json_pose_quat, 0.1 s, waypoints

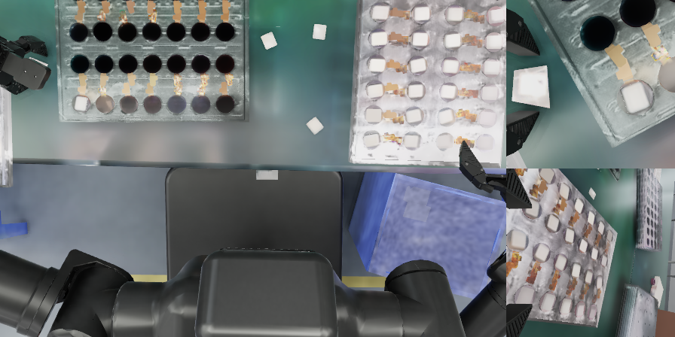R 270 -450 141, 75 31 -58, 38 -92 -1, 108. L 395 500 4, 1 1 -100, -86 50 0, 71. Camera 276 7 1070, -10 0 -100, 1 -100 0
{"right": {"position": [0.270, -0.450, 0.141], "rotation": [0.092, -0.873, -0.171, -0.447], "gripper": 0.108}, "left": {"position": [0.395, 0.500, 0.004], "rotation": [0.006, -0.499, 0.867, 0.002], "gripper": 0.071}}

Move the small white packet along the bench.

{"left": {"position": [0.393, 0.500, 0.010], "rotation": [-0.001, -0.500, 0.866, 0.001], "gripper": 0.035}}
